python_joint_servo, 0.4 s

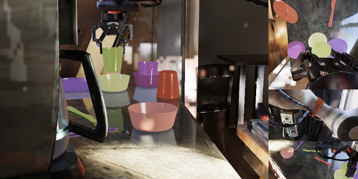R joints -28 22 -11 -97 5 121 40, 526 -401 132, 0 1 -100, 99 16 0, 77. Camera 479 1007 271, -2 -98 -19, -100 2 0
arm.servo_j([-0.486, 0.380, -0.191, -1.700, 0.085, 2.105, 0.701])
arm.gripper.move(0.077)

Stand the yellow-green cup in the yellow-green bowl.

arm.servo_j([-0.489, 0.405, -0.183, -1.740, 0.092, 2.160, 0.699])
arm.gripper.move(0.036)
